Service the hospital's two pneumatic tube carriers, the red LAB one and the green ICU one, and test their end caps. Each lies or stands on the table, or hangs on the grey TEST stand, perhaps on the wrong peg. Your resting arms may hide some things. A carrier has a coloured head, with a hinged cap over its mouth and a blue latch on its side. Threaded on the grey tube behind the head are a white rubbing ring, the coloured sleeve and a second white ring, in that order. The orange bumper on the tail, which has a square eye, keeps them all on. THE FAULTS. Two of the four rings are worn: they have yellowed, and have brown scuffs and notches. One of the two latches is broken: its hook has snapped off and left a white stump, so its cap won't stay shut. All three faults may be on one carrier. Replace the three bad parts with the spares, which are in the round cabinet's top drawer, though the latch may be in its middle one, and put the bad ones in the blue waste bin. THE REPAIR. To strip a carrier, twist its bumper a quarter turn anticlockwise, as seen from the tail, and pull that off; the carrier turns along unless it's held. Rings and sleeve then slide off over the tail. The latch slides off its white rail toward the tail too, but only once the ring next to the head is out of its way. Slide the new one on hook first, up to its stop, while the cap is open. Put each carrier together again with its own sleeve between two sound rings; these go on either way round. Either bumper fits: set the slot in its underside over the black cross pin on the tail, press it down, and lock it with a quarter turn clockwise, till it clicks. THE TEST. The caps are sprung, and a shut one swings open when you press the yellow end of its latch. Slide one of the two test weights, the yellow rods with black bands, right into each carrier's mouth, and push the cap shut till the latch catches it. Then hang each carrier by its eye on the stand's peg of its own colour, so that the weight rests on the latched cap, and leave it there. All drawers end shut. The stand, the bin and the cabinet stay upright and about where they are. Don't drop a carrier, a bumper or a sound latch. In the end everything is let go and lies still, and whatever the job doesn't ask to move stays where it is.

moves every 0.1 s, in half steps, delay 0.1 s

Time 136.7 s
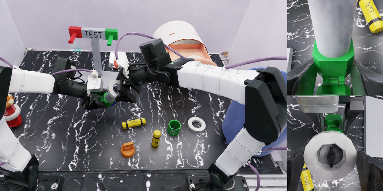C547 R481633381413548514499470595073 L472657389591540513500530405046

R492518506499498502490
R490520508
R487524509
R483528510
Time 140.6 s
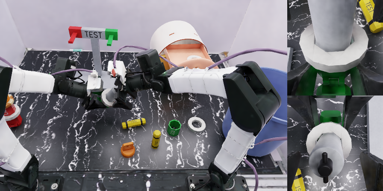C547 R484642386413546518503469595086 L472657389591541513500530405046

R644542467475520470500
R643560456467524462500
R649570450464528459500
R654574447461532454500
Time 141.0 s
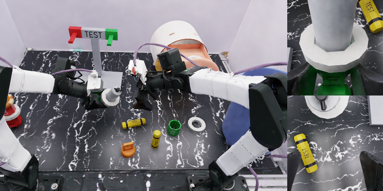C547 R503646383422558523512479597086 L472657389591541513500530405046

R655572441461532454500
R654568437459532453500
R639562432462526458500
R627556431463522463500
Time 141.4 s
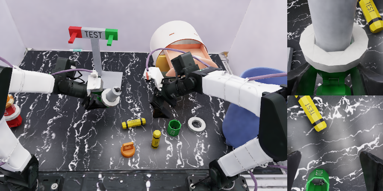C547 R523654378438575524527491596086 L472657389591541513500530405046

R600544438469516471500
R579534445473512476500
R553524457482504483500
R535516464487500488500
